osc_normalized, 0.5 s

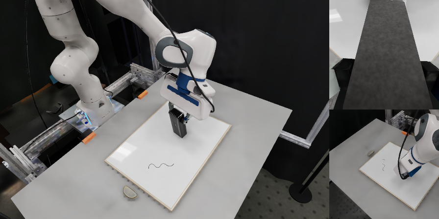R 462 50 120, -7 -48 -88, 99 -16 1, 49. Camera 781 -366 667, -48 53 -70, 79 61 -9

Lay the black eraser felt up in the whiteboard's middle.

[-0.036, -0.202, 0.008, 0.567, -0.092, -0.003, 0.86]
